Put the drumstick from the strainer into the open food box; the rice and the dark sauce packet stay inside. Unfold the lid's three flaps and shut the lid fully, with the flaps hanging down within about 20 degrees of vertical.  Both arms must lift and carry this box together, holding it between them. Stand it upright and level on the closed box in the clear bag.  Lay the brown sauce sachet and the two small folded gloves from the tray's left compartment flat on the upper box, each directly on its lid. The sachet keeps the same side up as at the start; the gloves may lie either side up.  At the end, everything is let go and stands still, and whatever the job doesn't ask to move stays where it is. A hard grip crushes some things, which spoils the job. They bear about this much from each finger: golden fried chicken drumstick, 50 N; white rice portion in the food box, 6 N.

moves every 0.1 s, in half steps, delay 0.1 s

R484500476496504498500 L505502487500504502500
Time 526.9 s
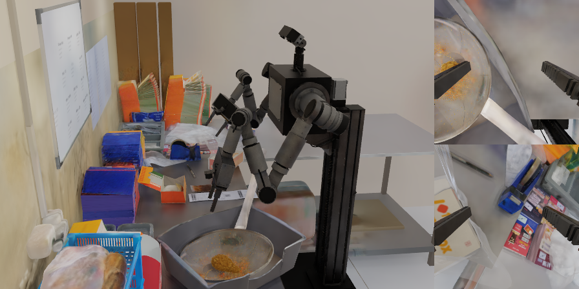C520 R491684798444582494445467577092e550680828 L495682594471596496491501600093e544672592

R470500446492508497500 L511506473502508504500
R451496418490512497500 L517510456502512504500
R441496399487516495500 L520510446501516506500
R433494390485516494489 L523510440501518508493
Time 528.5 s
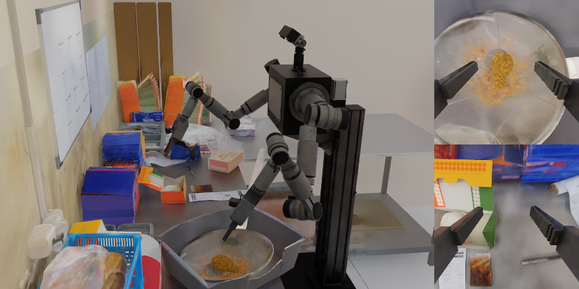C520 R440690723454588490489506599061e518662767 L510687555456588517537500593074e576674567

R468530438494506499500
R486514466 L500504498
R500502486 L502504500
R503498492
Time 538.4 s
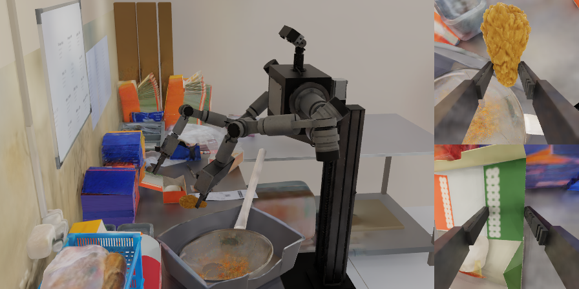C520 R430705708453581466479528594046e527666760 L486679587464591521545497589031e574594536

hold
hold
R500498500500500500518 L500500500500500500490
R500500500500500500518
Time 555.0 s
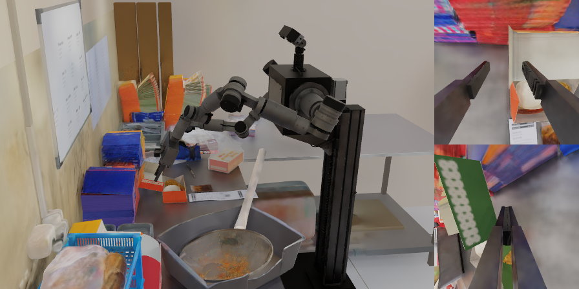C520 R430710719462561431499575567000e529671768 L438691667456590503490492599042e517587623

hold
hold
L497504524499498506481
L497508548501498510481
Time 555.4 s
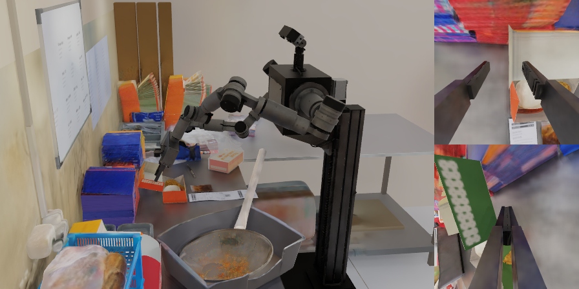C520 R430710719462561431499575567000e529671768 L438691668455589503489492599038e517587624

L496510560501500512475
L493512566500498514481
L475518546501498508484
L459522524500500504492
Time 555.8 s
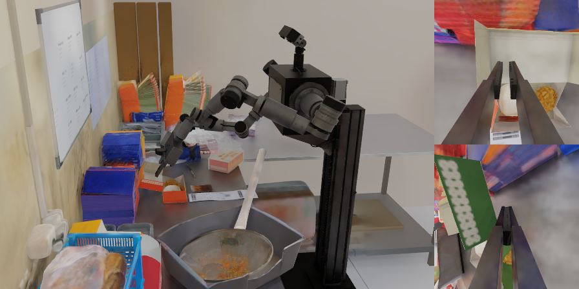C520 R430710719462561431499575567000e529671768 L436693680448585503489490599004e519590635

L459524510
L457526507
L468512503
L484500500
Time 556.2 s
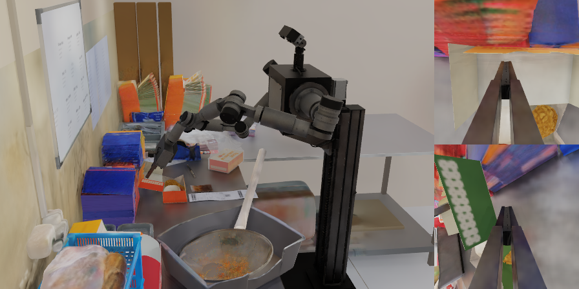C520 R430710719462561431499575567000e529671768 L426697682446584502489490599000e518603638

L486492500
L486492500
L488496501
L490498499
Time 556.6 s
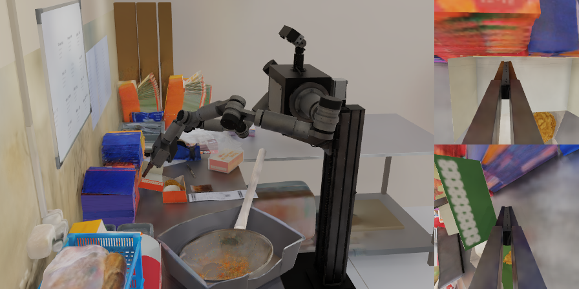C520 R430710719462561431499575567000e529671768 L423696682446584502489490599000e518608640

L496500500
hold
L520498502
L540496504
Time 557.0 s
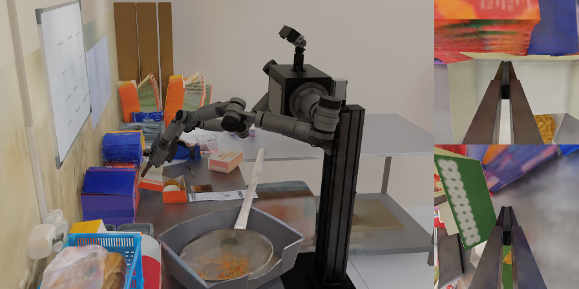C520 R430710719462561431499575567000e529671768 L423696682447585503488490599000e518608640

L547486491
L547476477
L540472468
L534470465
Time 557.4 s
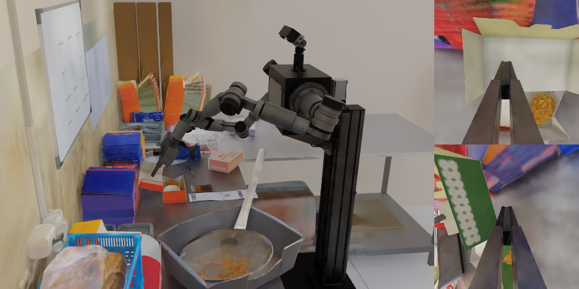C520 R430710719462561431499575567000e529671768 L434694680447585503488490599000e518593636

L516480480
L500492496
hold
hold
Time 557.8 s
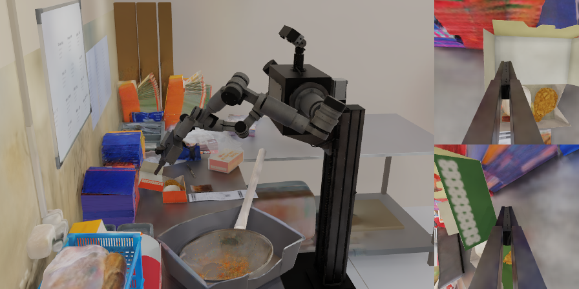C520 R430710719462561431499575567000e529670768 L437690676447585502489490599000e519585632

R489510487 L510498485502504498514
R479522474 L517498472505508494508
R475524469500498500500 L520496464507510495507
R473524469 L522494460507510495500
R484494484 L520498464507510493506
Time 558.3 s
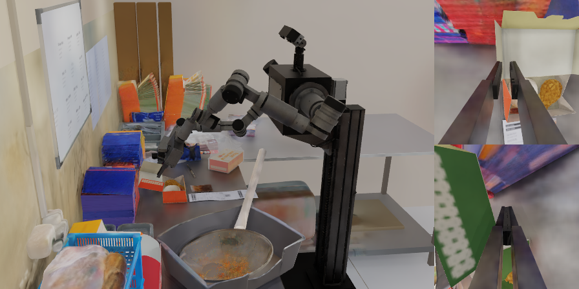C520 R426714712463561430498575566000e526668768 L441691671450586509494487599011e519581624

R495468493 L520502468509512493500
R500456498503492506500 L521508474509512493500
R506454501507484511500 L518510478509512493500
R510454501512474517500 L516514482509512491500
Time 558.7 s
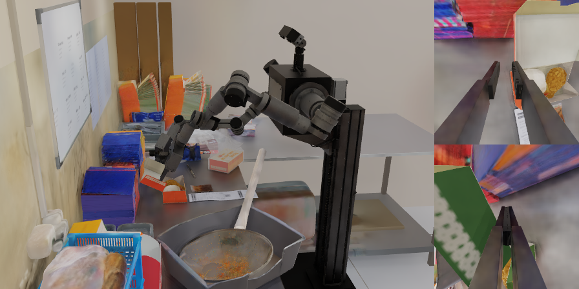C520 R424708711463561430493574567000e523666768 L445691664456588518503482598016e519580610

R514454502518464524500 L516516486509512491500
R520458504519460526500 L515516488509510493500
R526460505519460526500 L513516489507510493500
R534466506519462526500 L511516491507510493500
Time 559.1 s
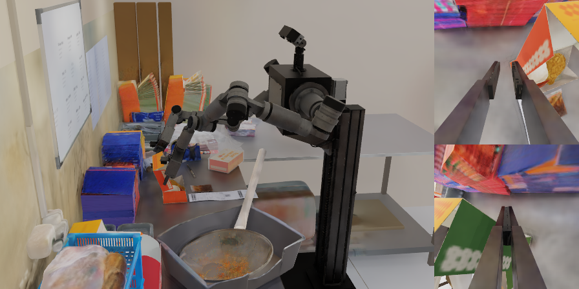C520 R428698711472564429462561570000e519663769 L448694662463589527512475596016e518586598

R540470506519462526500 L511516491507508493500
R544480505519462526500 L511516491507508493495
R546486505519462526500 L513516493507510493495
R544496507519462526500 L513516493507510493500
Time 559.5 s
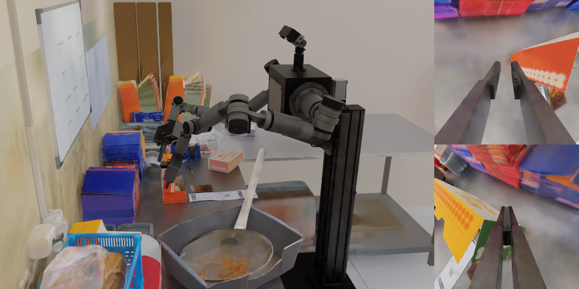C520 R437692713478569431432539561000e518663770 L451697660470589534518470594014e518594590

R546506507521460526500 L513516491507510493500
R542512505521460526500 L513516491507510493500
R538516502519460526500 L513516493507510493500
R536522500519460526500 L513516493507510493500
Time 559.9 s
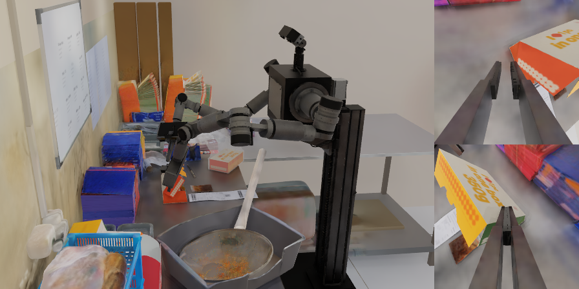C520 R446693714483576437410514541000e520665772 L453700658478589541524464590012e519603584

R534526498521460526500 L513516493509510493500
R530532499521460526500 L513518493507510493495
R524532503519462526500 L513518495507510493495
R518530504516468522500 L512518497507508493500
